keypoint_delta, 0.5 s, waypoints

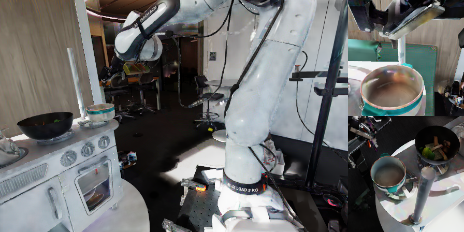R -302 92 815, -56 76 33, 50 0 86, 87. Camera 274, -1 30 95, 100 4 0

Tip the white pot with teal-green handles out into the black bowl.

R501498501503501504499501496
